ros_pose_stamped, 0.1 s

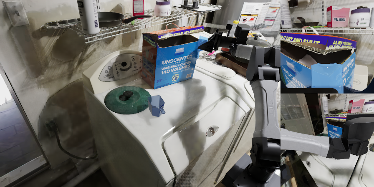R 530 -320 212, 88 47 2, 47 -88 -2, 57. Camera -13 525 558, 64 -50 -58, -61 -79 1
pose: {position: {x: 0.5295, y: -0.3198, z: 0.2122}, orientation: {x: -0.680, y: -0.162, z: -0.693, w: 0.179}}
gripper: {position: 0.0567}

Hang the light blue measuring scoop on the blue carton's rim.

pose: {position: {x: 0.5323, y: -0.3225, z: 0.1933}, orientation: {x: -0.682, y: -0.149, z: -0.693, w: 0.181}}
gripper: {position: 0.0463}
